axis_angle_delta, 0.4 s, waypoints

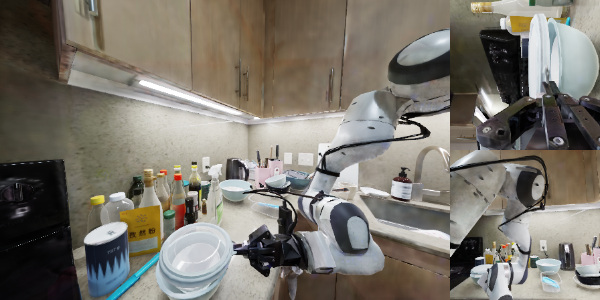R 443 305 100, 48 88 1, -1 1 -100, 3. Camera 176 480 391, 89 -46 -7, -46 -89 0

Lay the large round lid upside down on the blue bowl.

position: 0.0 0.3 -0.9; rotation: -0.59 -0.74 0.32 1.3; gripper: 0.0
